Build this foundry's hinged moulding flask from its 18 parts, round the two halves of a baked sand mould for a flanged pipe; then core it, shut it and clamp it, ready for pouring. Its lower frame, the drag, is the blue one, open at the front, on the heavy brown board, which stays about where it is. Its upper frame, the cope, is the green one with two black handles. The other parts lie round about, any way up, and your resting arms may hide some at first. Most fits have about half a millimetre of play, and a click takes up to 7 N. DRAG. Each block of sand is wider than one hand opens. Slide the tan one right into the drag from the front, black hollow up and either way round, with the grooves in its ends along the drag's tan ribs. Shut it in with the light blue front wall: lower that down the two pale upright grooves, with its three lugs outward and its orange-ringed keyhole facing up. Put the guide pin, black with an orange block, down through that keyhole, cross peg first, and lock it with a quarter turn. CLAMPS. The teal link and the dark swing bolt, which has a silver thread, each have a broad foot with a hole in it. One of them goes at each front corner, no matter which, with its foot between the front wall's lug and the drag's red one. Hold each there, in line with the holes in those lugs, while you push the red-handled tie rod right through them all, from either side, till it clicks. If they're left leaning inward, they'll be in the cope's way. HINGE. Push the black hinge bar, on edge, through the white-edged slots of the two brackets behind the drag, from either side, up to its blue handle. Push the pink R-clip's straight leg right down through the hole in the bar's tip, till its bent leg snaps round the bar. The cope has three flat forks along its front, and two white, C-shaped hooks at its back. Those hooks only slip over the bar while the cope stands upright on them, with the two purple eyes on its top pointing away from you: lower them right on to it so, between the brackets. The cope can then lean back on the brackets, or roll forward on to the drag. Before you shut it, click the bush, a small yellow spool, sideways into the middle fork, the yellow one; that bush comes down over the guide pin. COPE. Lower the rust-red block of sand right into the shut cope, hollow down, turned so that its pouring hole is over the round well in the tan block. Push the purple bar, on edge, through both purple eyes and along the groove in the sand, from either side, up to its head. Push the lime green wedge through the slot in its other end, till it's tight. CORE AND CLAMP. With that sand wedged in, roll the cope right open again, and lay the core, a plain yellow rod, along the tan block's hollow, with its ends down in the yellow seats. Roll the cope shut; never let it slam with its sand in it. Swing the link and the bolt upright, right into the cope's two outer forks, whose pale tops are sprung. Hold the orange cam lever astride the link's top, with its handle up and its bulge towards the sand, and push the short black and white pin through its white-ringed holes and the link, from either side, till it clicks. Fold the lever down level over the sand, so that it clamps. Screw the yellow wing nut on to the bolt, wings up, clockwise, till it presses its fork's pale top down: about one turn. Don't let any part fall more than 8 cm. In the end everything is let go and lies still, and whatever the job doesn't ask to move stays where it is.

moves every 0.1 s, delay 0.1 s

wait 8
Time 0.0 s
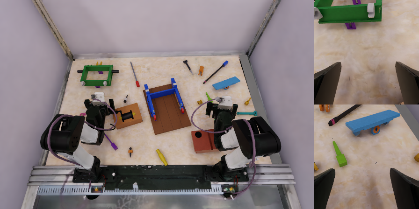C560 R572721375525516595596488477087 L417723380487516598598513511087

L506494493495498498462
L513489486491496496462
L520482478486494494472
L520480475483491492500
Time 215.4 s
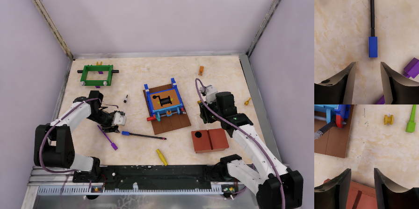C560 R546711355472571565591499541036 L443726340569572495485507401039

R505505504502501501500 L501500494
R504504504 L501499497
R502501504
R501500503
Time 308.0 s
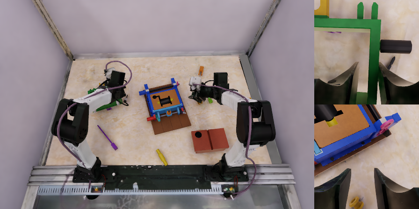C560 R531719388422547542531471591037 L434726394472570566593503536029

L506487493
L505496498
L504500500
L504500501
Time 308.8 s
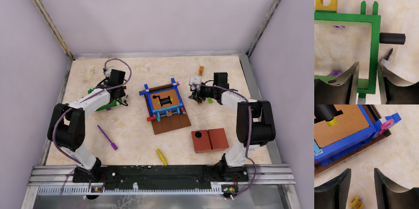C560 R531719388422547542531471591037 L436721392472570566593503536029

L501504501
L500504501
L500503501
hold
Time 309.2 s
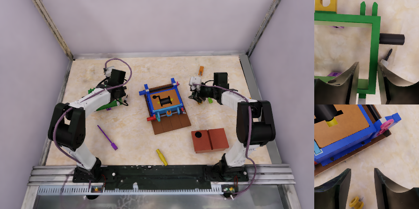C560 R531719388422547542531471591037 L436722392472571565593503536029

hold
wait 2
R504494492497507500500 L498485502500504500500
R508489483494513500500 L495470503499509500500
R509488482494514500500 L496469503499509500500
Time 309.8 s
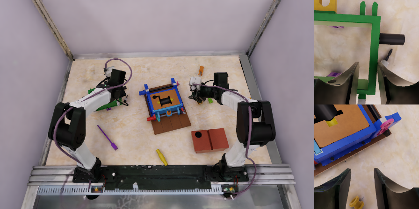C560 R532719387423548543533473590037 L436721392473571565594504535029

R512482480493518500500 L494460501498515500500
R513483479491521501500 L493455498497519501500
R510494480490517501500 L495463496496518500500
R511494476488519501500 L495466497496521501500
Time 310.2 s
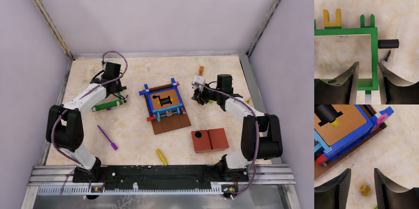C560 R535712382430548552546475585037 L434711395478571567596505526029

R513494474486521501500 L496473496495525501500
R516493467484525501500 L495479495493529502500
R517489464484527501500 L495479497494531501500
R518489465484528501500 L496483498495533501500
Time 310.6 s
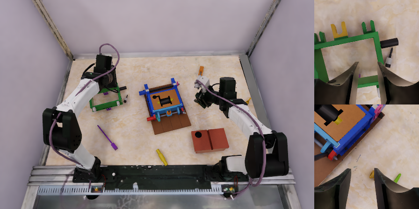C560 R538707375439552560561481577037 L430704396489573567599507508029

R519494464482529501500 L498487498494534501500
R520498464480529501500 L499493498494535501500
R521497463480529500500 L500496499493535501500
R522492465482530500500 L500501498492535501500
